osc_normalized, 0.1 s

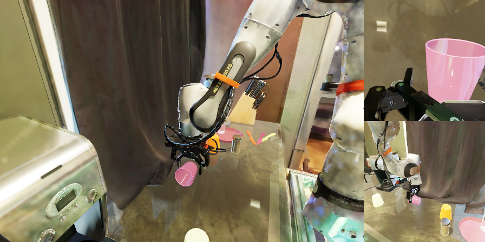R 458 14 42, -4 7 -100, 100 8 -3, 89. Camera 235 544 502, 40 -83 -38, -90 -43 -1

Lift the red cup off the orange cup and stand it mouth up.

[0.001, 0.005, -0.002, -0.093, -0.009, 0.000, -1.00]
